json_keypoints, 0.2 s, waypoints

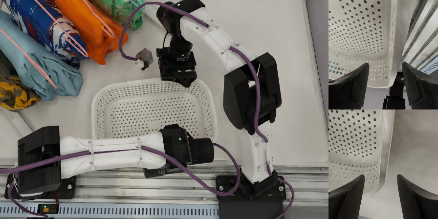R 317 -108 93, -24 14 -96, 96 17 -22, 55. L 82 -4 89, 16 15 -98, -97 -14 -19, 56. Camera -28 -48 869, 30 -1 -95, 1 -100 1
{"right": {"points": [346.1, -125.8, 208.3, 280.7, -114.8, 101.4, 353.2, -102.1, 84.9]}, "left": {"points": [62.6, -21.9, 206.3, 45.6, -9.8, 82.2, 119.2, 0.9, 96.2]}}

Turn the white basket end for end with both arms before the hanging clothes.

{"right": {"points": [363.3, -132.1, 258.0, 302.8, -118.5, 148.6, 376.2, -105.5, 135.7]}, "left": {"points": [56.5, -27.7, 261.6, 37.7, -14.0, 137.9, 111.6, -1.6, 151.4]}}
